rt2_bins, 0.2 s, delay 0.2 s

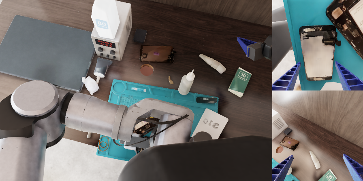R 435 -314 243, 77 24 -60, 26 -96 -5, 103. L 192 -59 20, 1 0 -100, 96 -29 1, 75. Camera 131 32 777, 33 -4 -94, -11 -99 0

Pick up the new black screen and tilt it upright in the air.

0 128 128 128 128 128 128 0 128 124 127 128 129 130 70
